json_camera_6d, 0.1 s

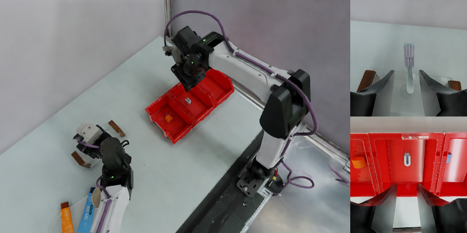R 56 -118 737, -22 15 96, 74 -62 26, 31. L -303 73 668, -81 -46 36, 57 -75 34, 39. Camera 764, -1 -40 -91
{"right": {"position": [0.056, -0.118, 0.737], "rotation": [-0.641, -0.767, -0.022, 0.737, -0.623, 0.263], "gripper": 0.031}, "left": {"position": [-0.303, 0.073, 0.668], "rotation": [-0.117, -0.481, -0.869, 0.570, -0.749, 0.338], "gripper": 0.039}}

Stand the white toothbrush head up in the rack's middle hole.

{"right": {"position": [0.055, -0.117, 0.742], "rotation": [-0.642, -0.766, -0.011, 0.737, -0.621, 0.266], "gripper": 0.032}, "left": {"position": [-0.296, 0.074, 0.658], "rotation": [-0.115, -0.483, -0.868, 0.570, -0.748, 0.341], "gripper": 0.040}}
